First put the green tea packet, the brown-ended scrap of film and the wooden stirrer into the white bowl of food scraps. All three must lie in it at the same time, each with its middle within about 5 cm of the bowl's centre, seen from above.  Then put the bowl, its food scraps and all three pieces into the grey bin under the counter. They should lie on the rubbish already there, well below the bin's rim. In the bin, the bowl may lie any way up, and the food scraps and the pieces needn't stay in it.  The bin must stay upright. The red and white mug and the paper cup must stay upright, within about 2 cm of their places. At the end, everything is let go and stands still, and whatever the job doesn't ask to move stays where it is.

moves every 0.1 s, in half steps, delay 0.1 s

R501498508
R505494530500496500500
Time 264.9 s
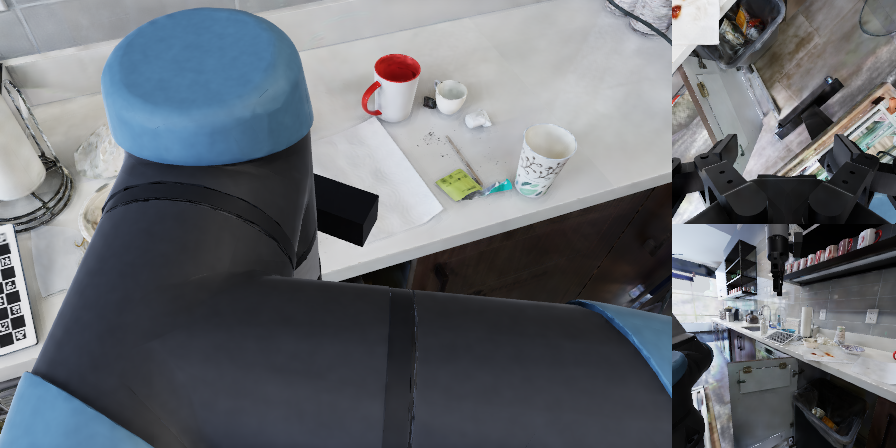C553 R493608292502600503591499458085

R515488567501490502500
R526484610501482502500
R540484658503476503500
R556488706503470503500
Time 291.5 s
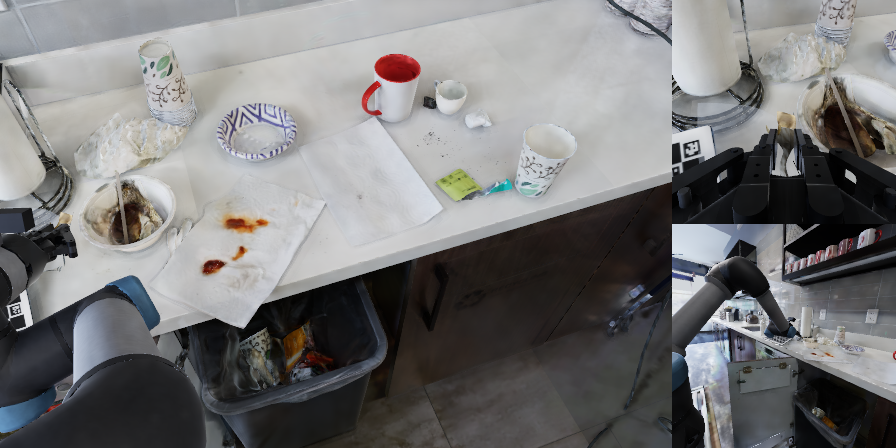C553 R395670375496557582600500505016

R497496499
hold
hold
R500504500
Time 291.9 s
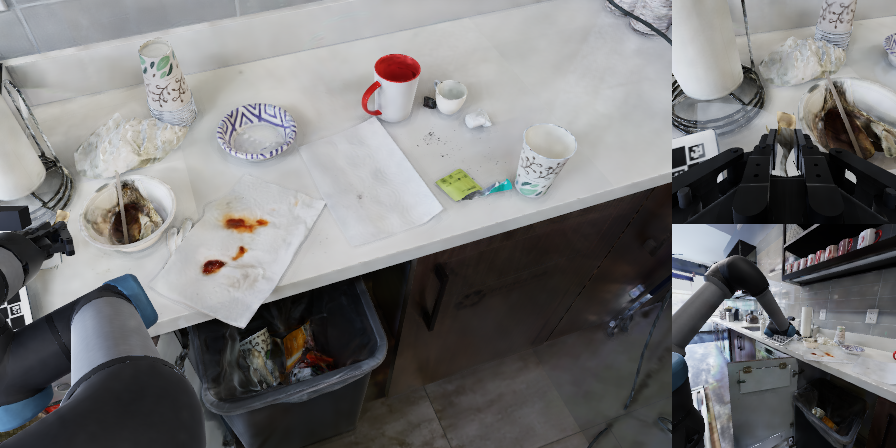C553 R395669375496556582600501505016

R500504500
R500504500
R500504500
R500504500
R502504499
R502504499
R513508510497496499490
R539512534496488500490
R579516564493476498490
R618514587496464500490
R645506598497456499490
R651496591502454499490
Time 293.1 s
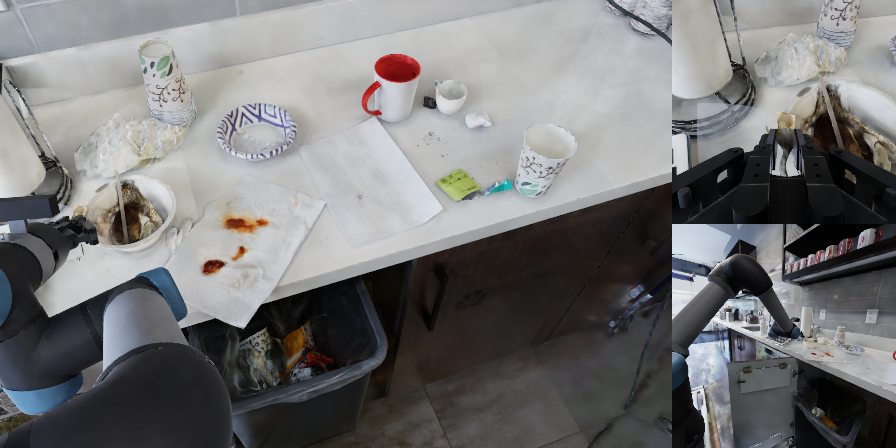C553 R404672383488559580599500515016

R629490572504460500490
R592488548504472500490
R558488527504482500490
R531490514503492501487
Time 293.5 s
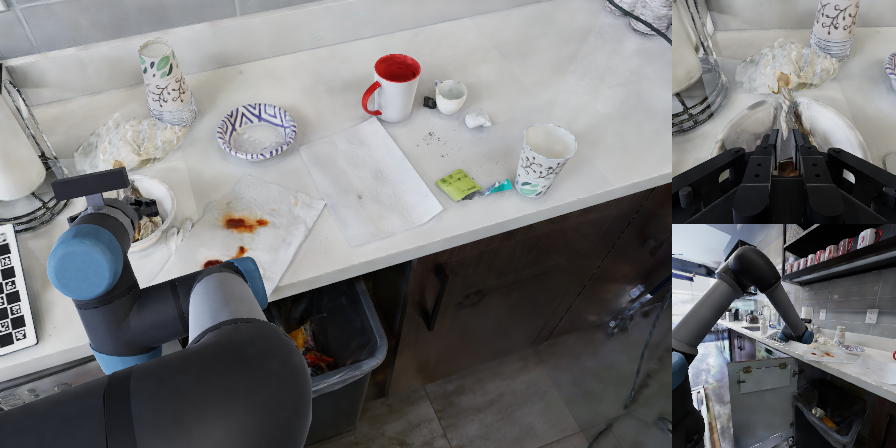C553 R418672391475558578595500530008

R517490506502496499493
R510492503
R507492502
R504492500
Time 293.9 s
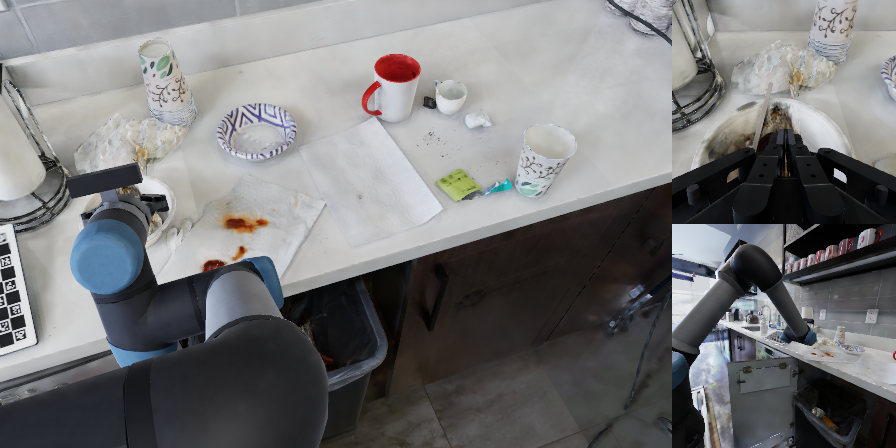C553 R420671392474558577595500532001

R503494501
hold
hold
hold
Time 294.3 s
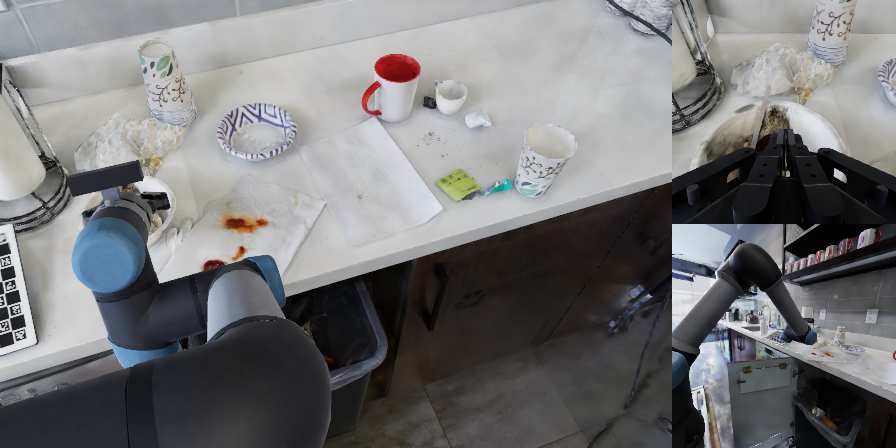C553 R420670392474557578595499532001

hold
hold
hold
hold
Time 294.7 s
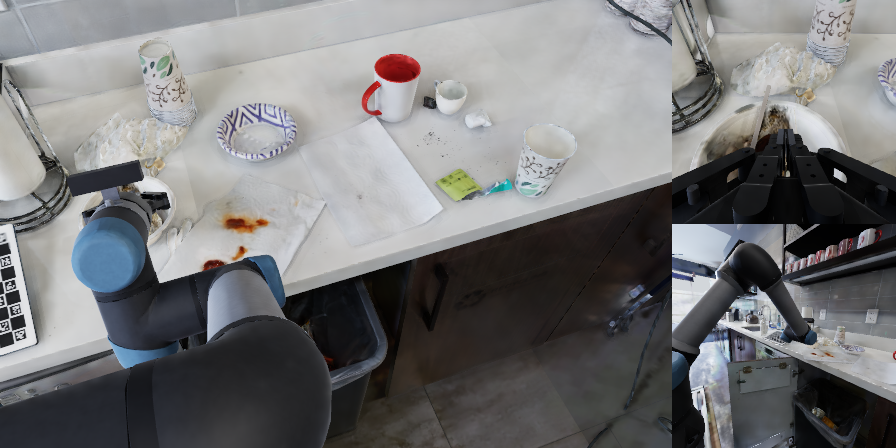C553 R420670392474558578595499532001

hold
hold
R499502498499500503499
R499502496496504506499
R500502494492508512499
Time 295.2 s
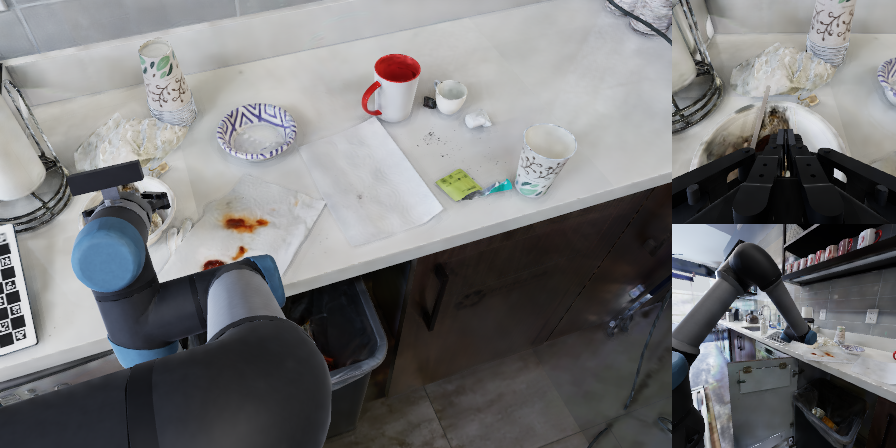C553 R420670392474557578595500532001

R500500489488514518499
R501498485482522526499
R503498480479528534499
R503496475475534540499
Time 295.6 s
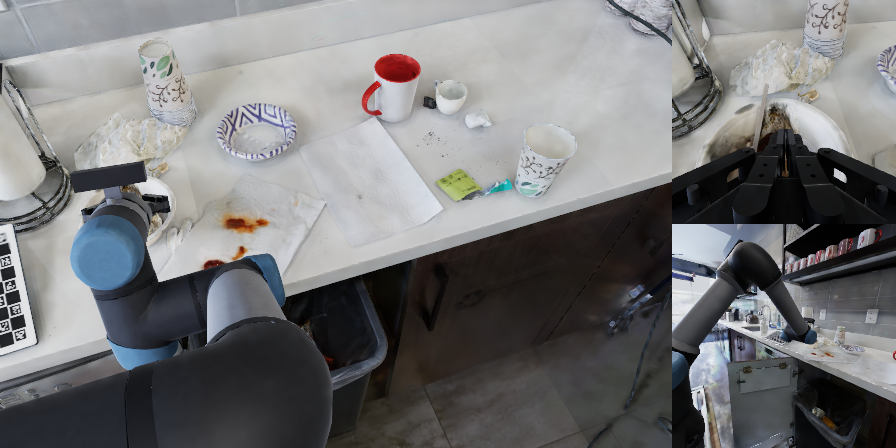C553 R421670391474560576596510525001

R504496471471540546499
R504496466468546549499
R505496464465552552499
R506496459461556554499
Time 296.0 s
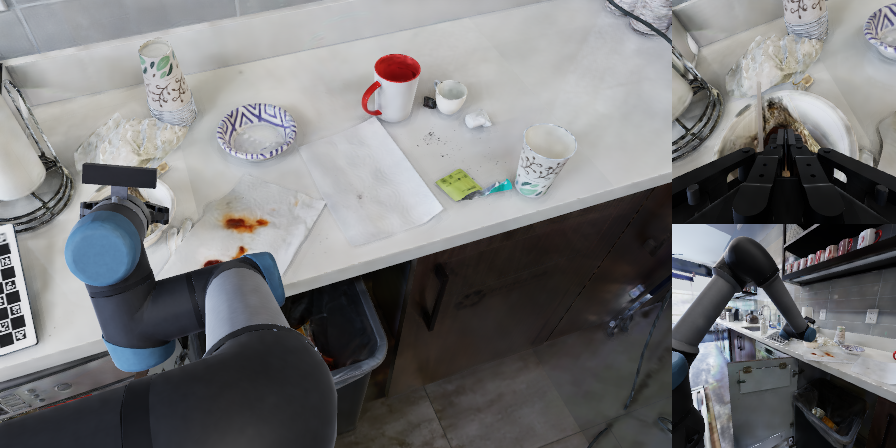C553 R421670387475564573595530506001

R509496456462560556499
R510496453460562556499
R510496453462564556499
R511496451461564554499
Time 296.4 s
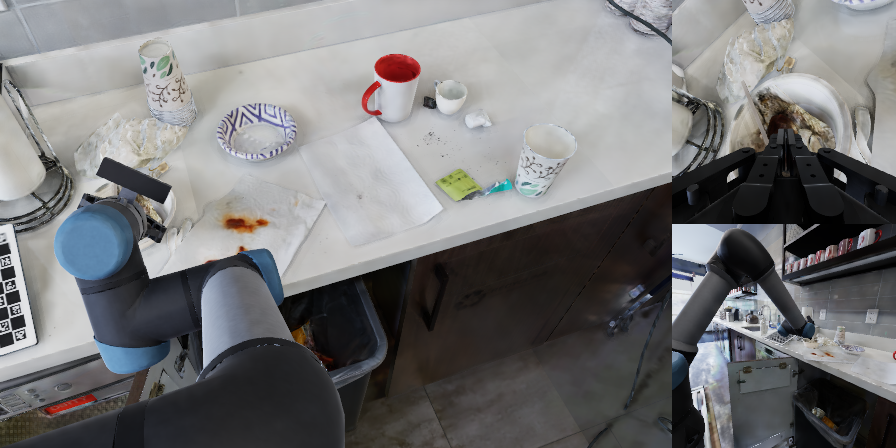C553 R422670383477570568583550476001

R511496451462566551499
R511498451463564549499
R509498451466562545499
R510498453469560542499
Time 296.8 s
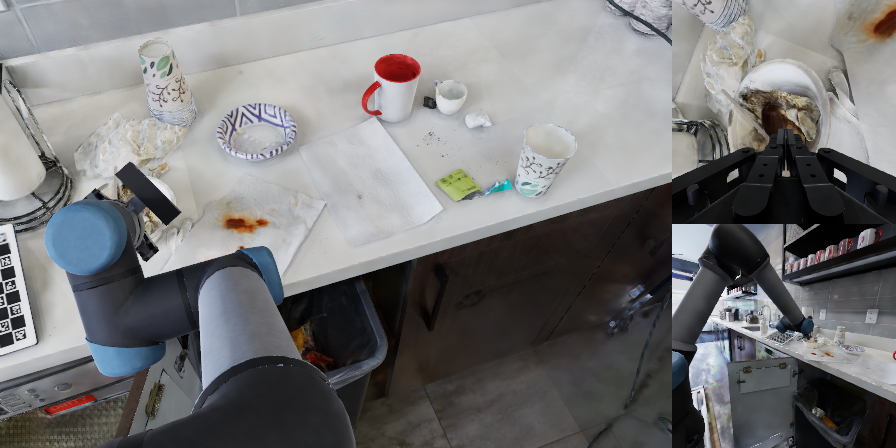C553 R423670377479576562561559448001

R509498458471554537499
R509498462474550532499
R508498467479542528499
R506498472483534522499
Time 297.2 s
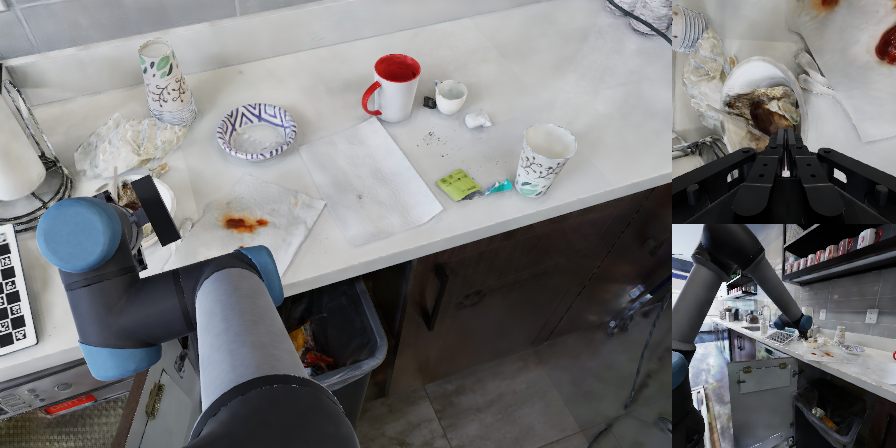C553 R424670373481580557538560429001

R505498479489524515499
R502498484493516509499
R502498489496508506499
R502498493
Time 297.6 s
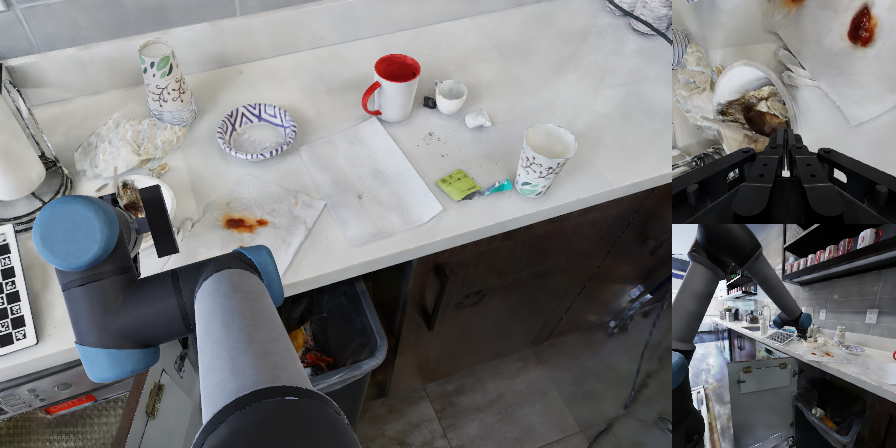C553 R425669370481581555527558423001

R500498496
hold
hold
hold
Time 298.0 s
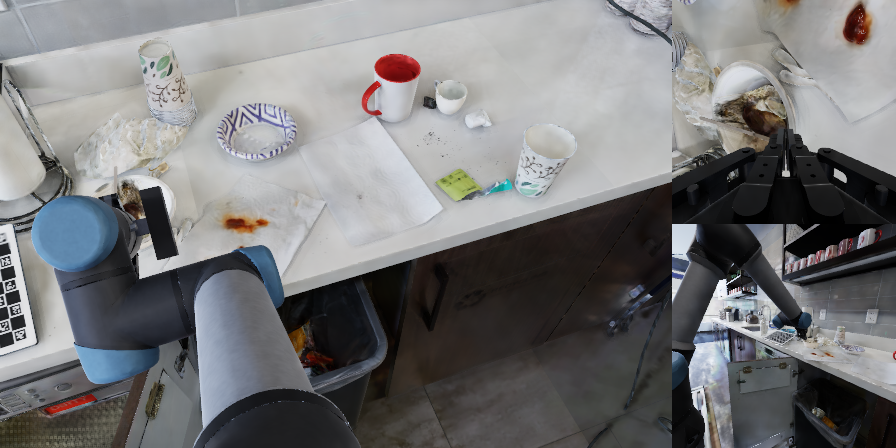C553 R425669370481581555526558423001

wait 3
R501510502500500500529
R499516503500500500529
R498524505500500500529
R496532506499500498529
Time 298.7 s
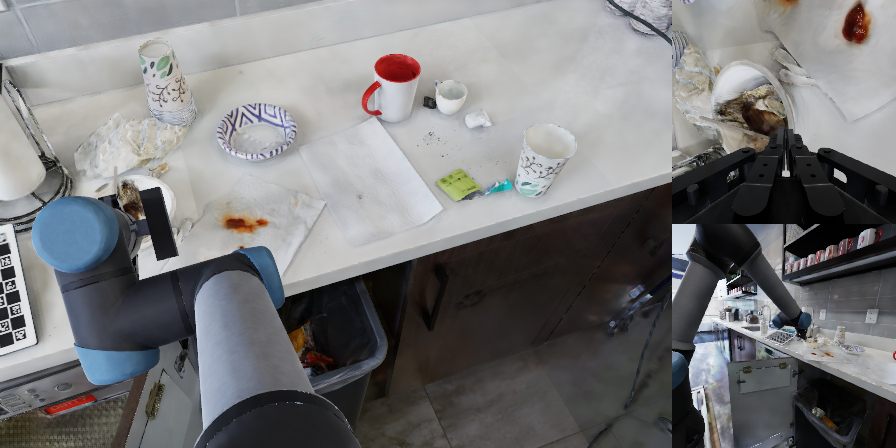C553 R425670370481581555526558423012

R495538510499500498518
R494542513
R492544518
R490544523
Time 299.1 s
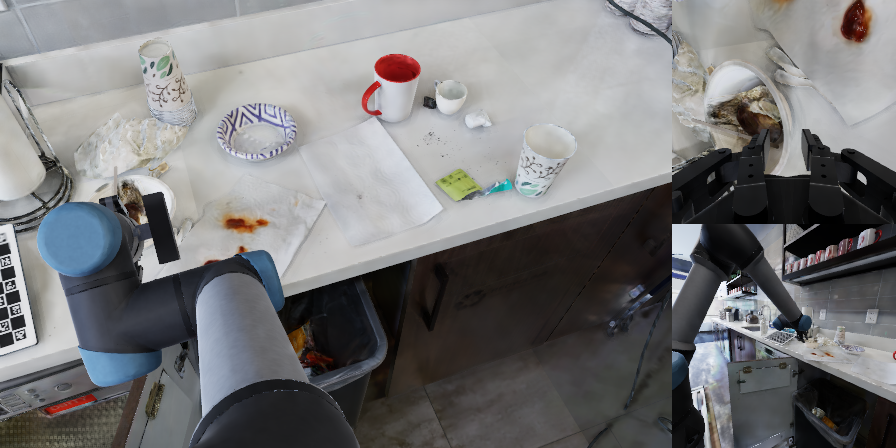C553 R425674371481582555526558423030

R489544526
R489536521
R491532521
R492530518
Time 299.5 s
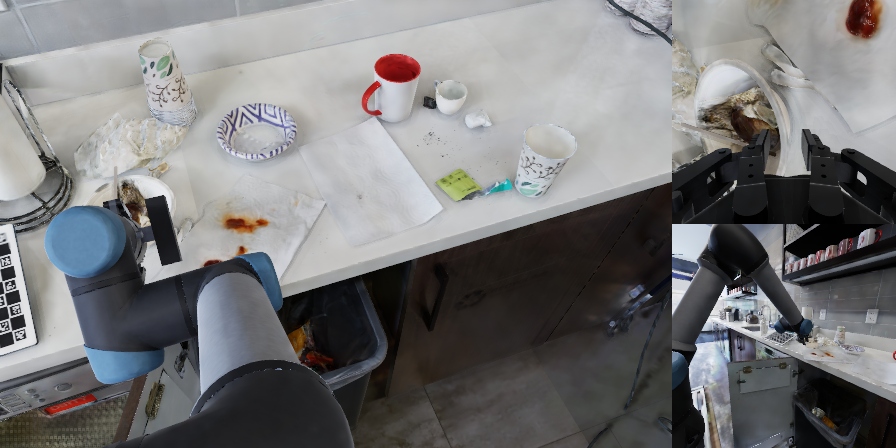C553 R424678373481582555526558423030

R493524516
R494518511
R497512508
R498508505
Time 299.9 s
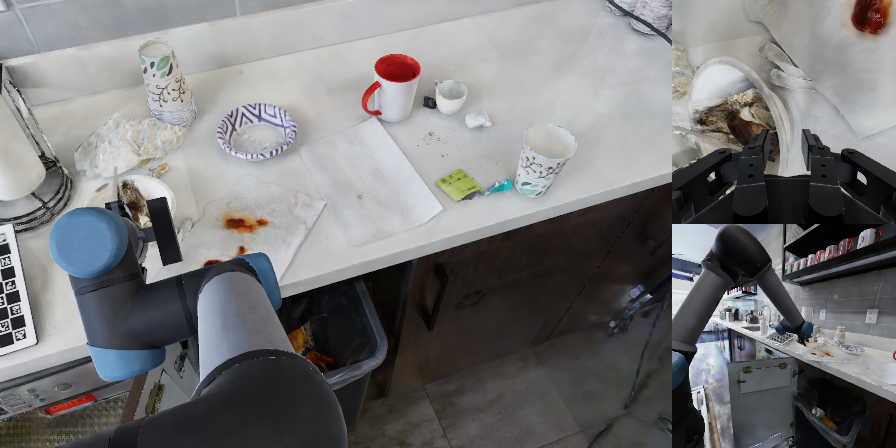C553 R423680375481582555526558423030

R497506503500500500470
R497504503500500500470
R498504501500500500470
hold
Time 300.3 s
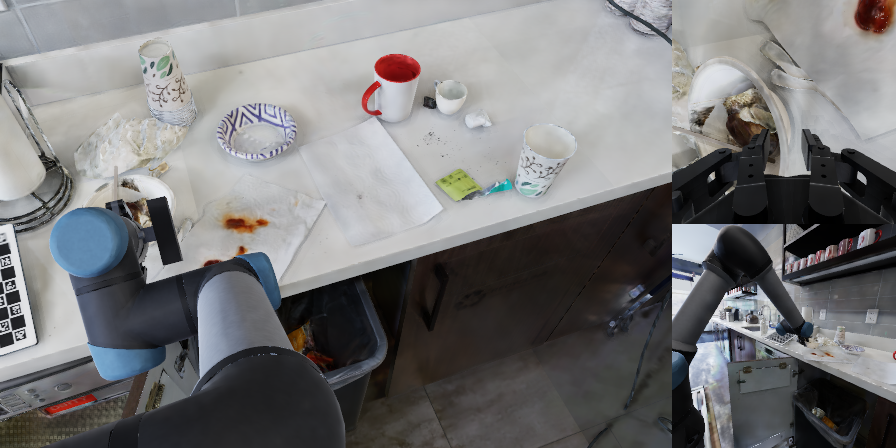C553 R423681375481581555526558423018

R499504498500500500482
R499500498500500500493
R499500498500500500493
R499498498500500500493
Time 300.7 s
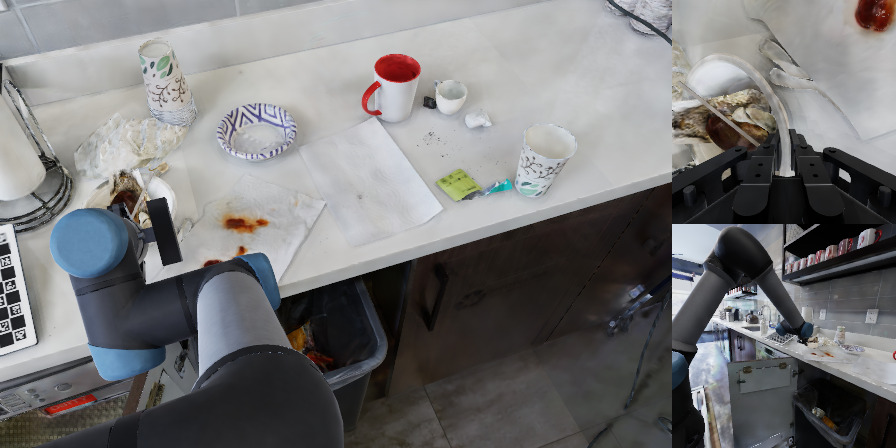C553 R423681375481581555526558423007

R500488496
R501476491
R502464489
R502462489
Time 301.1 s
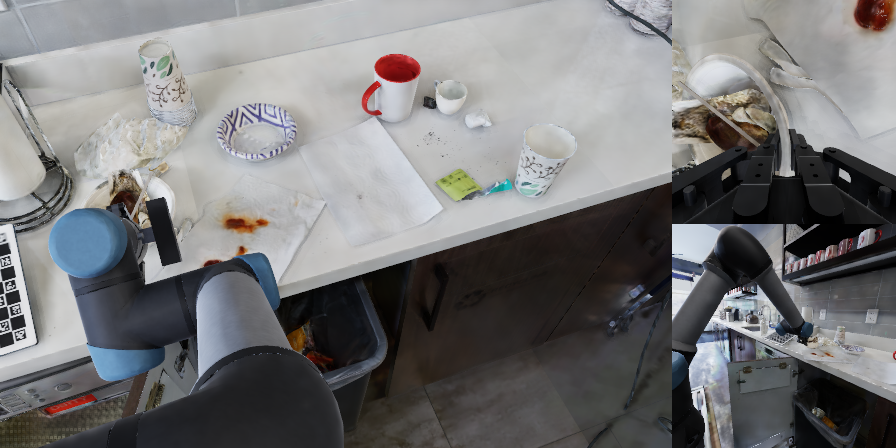C553 R423680375481582555526558423007

R501466480
R501472470
R500476461
R500480461
